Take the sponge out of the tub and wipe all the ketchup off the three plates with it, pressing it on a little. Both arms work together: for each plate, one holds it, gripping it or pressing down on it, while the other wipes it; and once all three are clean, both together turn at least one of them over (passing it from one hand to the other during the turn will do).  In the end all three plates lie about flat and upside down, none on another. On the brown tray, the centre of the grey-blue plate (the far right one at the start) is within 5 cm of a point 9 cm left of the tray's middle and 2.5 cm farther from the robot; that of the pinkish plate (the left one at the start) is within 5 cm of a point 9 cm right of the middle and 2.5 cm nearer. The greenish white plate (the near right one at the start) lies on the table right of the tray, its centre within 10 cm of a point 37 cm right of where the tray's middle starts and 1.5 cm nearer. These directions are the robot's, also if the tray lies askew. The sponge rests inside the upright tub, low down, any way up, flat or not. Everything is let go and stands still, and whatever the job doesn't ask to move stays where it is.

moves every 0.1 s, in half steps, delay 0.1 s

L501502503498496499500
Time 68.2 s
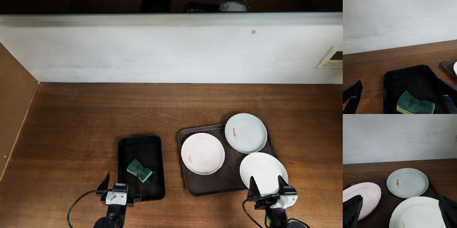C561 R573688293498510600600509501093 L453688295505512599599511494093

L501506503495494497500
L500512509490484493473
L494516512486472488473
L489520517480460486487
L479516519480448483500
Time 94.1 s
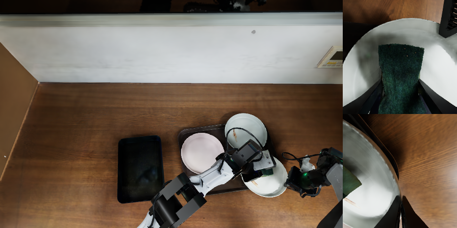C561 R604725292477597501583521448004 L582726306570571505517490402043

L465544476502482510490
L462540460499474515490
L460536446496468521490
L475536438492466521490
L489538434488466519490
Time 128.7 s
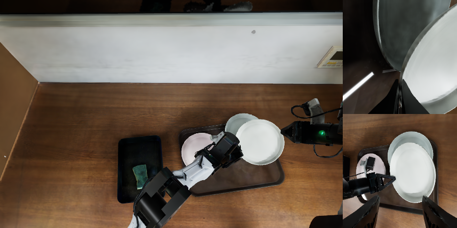C561 R590672325464584541593535511052 L563720324572561531555421527004

R454464481518484496500 L469404522532504469497
R458468485517484497500 L477408515529504474497
R463478488514486498500 L480406512529504474497
R463480488512486499500 L480404512531504475497
R465476489513486500500 L483404516528504476497
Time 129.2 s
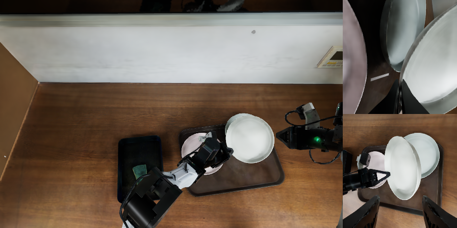C561 R584669321463582543593532519052 L554716325579547539544412518004

R469476491513488500500 L487408516527504478497
R474478494512490499500 L497414514523504482497
R476480494512490499500 L500418513522504484497
R476480494512490499500 L499414515524504483497
R474480494509490500500 L495412515525504481497
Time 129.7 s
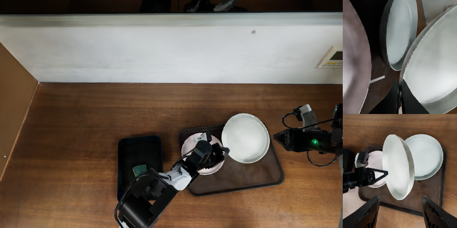C561 R582668320462581545592531523052 L551715324581541542539409513004

R472478493509490500500 L493412514525502481497
R474478494511490501500 L496414516524502483497
R479480494509492500500 L503418515521504486497
R481480497509492500500 L507420517520504488497
R483482498509492500500 L507418517520504488497
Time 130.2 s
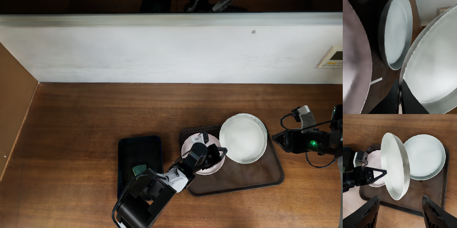C561 R581668320462581545592530524052 L549713324582538543537408511004

R483482498509492500500 L507420517520504488497
R483482498509492500500 L509420518520504488497
R486484497507494499500 L508432515517502489497
R492490498 L508454511513502493497
R496496500 L509474509506502496497
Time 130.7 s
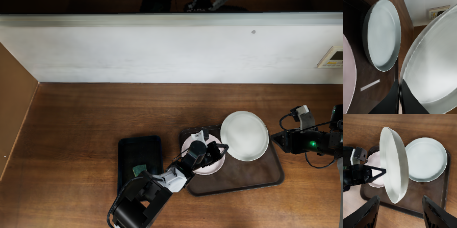C561 R579665319460579546591529528052 L549706325584531544533406504004

L506482510
L505488507
L501496503
hold
hold
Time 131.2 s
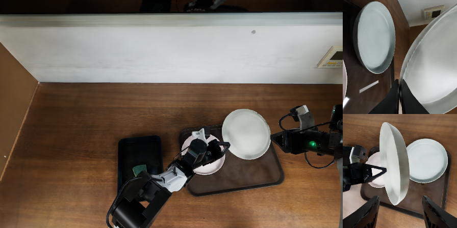C561 R579665320460579546591529529052 L550703326585529544532405502004

R499512506498500504500
R497522514499500506500
R487544525497498510500
R479562532494498512500
R471572535490500511500
R469578534488502510500
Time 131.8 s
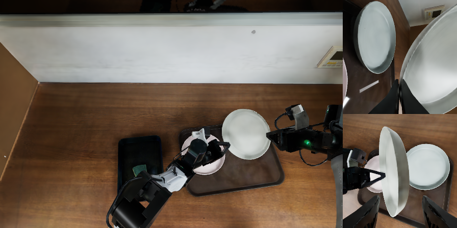C561 R576671325457576549590529533052 L550703326585530544532405502004

R472570528487504509500
R479562523486506506500
R489550517487506504500
R495542511487506503500
R503534508488506501500
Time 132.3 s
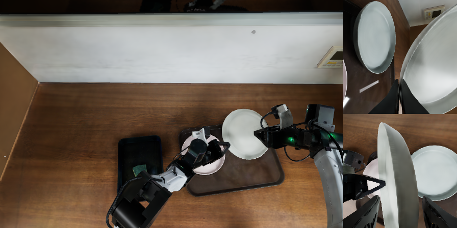C561 R571678329454575547588533533052 L550703326585530544532405502004

R505530507490506502500
R506528505491506500500
R507528504489506499500
R507526504489506499500
R507524504491506500500
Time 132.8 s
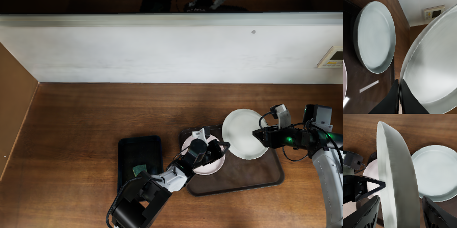C561 R570679329454575547589533532052 L550703326585530544532405502004

R507520504492504498460
R506514501494502499460
R504508500496502498469
R503502499498502499484
R503500499500502500485
